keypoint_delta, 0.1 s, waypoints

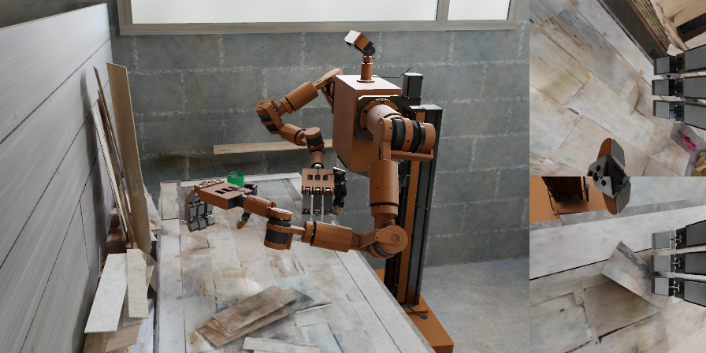R 244 801 1760, 20 94 28, 80 -32 50, 64, tips -133 -47 136, -165 -119 129, -143 -149 127, -119 -175 117. L -122 732 1542, 14 99 -2, -99 14 -8, 78, tips -133 51 135, -170 140 127, -146 168 126, -118 191 115. Camera 851, 0 34 94, 100 0 0

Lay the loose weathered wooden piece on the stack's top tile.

R505500499504500500496503497t500500500i500501499m500500500r501501501 L500500500504500500495501500t501500500i501499500m500500500r500500500
